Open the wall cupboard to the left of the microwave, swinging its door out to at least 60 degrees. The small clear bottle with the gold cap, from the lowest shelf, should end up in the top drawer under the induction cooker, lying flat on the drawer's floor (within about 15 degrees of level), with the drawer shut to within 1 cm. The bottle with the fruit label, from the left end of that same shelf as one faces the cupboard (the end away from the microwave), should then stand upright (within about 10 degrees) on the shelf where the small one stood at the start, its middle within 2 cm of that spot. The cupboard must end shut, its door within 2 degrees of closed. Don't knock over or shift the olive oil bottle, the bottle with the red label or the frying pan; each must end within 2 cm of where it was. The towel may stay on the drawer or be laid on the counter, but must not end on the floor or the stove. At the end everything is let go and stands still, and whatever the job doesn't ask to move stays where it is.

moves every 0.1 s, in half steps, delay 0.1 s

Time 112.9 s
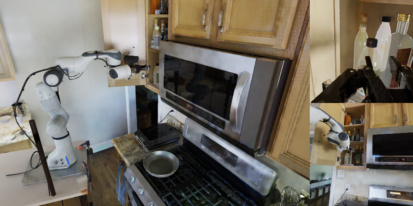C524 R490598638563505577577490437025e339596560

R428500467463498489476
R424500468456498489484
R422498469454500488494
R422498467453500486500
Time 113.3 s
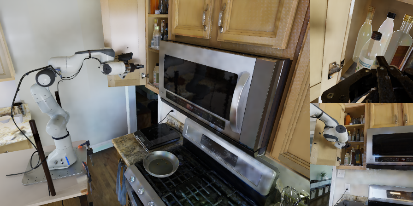C524 R481597634563517576577472442000e328597559

R422498467451500487500
R422498469451500485500
R422498469451500485500
R419498472451500485500
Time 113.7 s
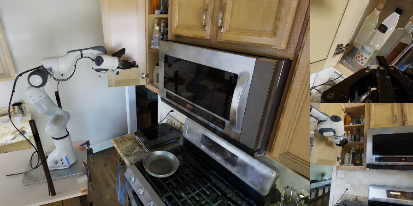C524 R472596629564529571575455451000e318599559

R418498475451498485500
R409498480451498485500
R404498483451498485500
R427500490465500489500e429536532
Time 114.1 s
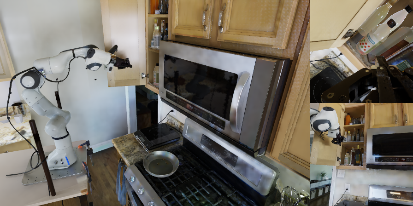C524 R460595626565541564571438467000e307602560

R425500496469500489500e430540532
R421502497467500490500
R428502499467498490500
R419500504466498488500
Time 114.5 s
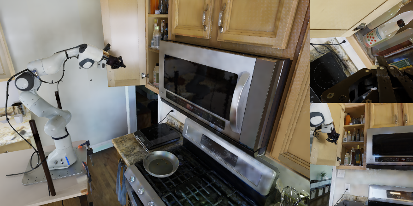C524 R446596625566549557568429482000e296608563

R413498506468498487500
R410498509466498488500
R406498510466496488500
R405498513467496490500
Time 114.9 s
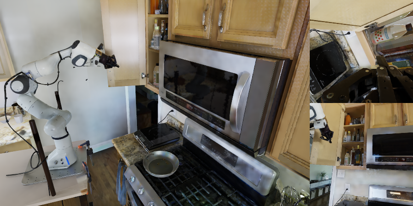C524 R435596625566554552566425494000e288614563

R403498513469496489500
R434498511478498490500
R433498514478498490500
R429500515473496490500
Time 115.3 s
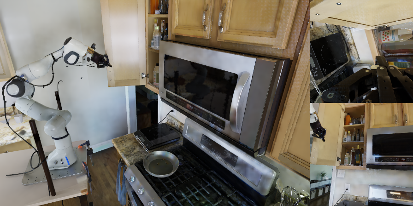C524 R421596626568559545562422507000e280621564

R422498518472496490500
R432494518478496490500
R437490521480494490500
R446488520482494491500
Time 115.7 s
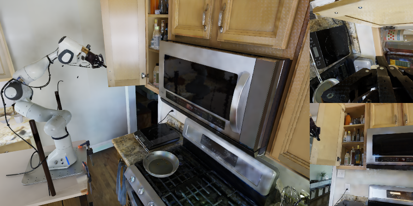C524 R412597627569561539560422516000e275626564

R453490522483494493500
R457488523485492494500
R463488523487492494500
R470486523488494496500
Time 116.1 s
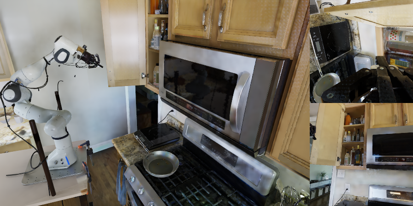C524 R404597627570562535558422523000e272630564

R473488521490494495500
R476488523490494495500
R476488523490494495500
R476488523490492495500
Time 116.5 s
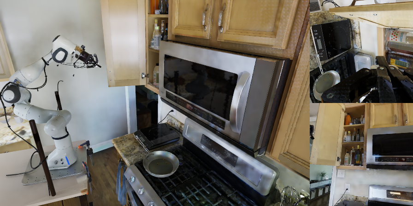C524 R401597627570563533558422525000e271632564

R480486521492492494500
R486486521492494496500
R490488520494494496500
R494488519495494497500
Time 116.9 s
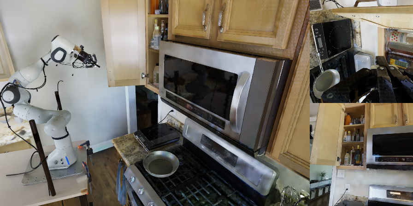C524 R400597628570563533557422527000e271632563

R494488519495494497500
R494488519495494497500
R496488518495494497500
R498492513497496497500
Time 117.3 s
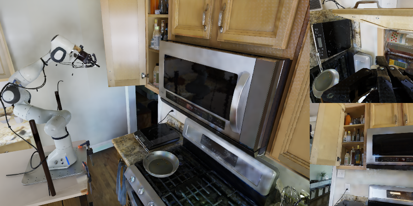C524 R398596629571563533556422529000e271632564

R503494508
R506498504
R507498502
R506498500
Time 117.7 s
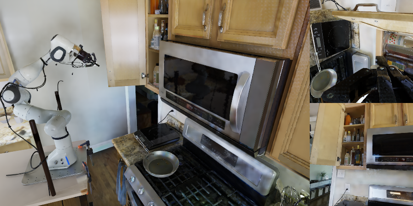C524 R398596630571563533555422530000e271632564

R504498501
hold
hold
hold
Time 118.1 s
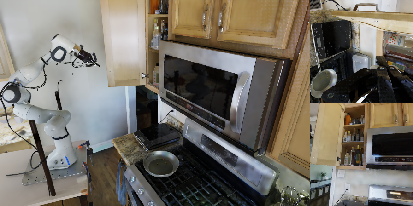C524 R399596630570563533555422530000e272631564

hold
R497498528495502497500
R492498558491504497500
R490498573490506495500
R492496583488510496500
R497494585488514496500
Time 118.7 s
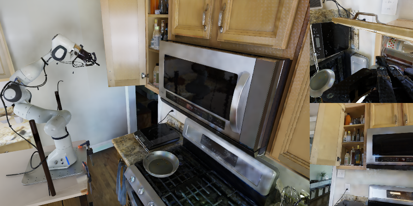C524 R396596639572563530553423535000e272631567

R501494578491514497500
R499494580489514499500
R500496582489514499500
R498496577489514499500
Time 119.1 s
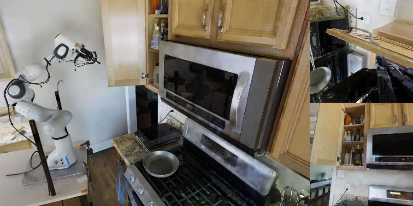C524 R395596652575562524551423538000e275630574

R526496565487516500500
R556494553485516499500
R555494532490514501500
R572496514492512501500
